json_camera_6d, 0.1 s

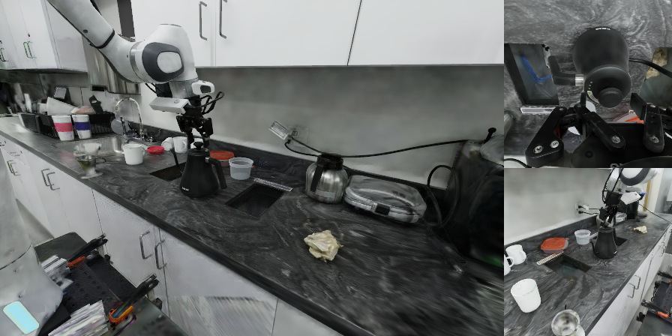R -193 -91 703, 7 83 55, -86 -23 45, 69. Camera 362, 7 -94 -34
{"arm": {"position": [-0.193, -0.091, 0.703], "rotation": [-0.501, 0.509, -0.700, -0.863, -0.231, 0.450], "gripper": 0.069}}

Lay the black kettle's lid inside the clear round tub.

{"arm": {"position": [-0.196, -0.089, 0.701], "rotation": [-0.507, 0.509, -0.695, -0.859, -0.232, 0.457], "gripper": 0.070}}
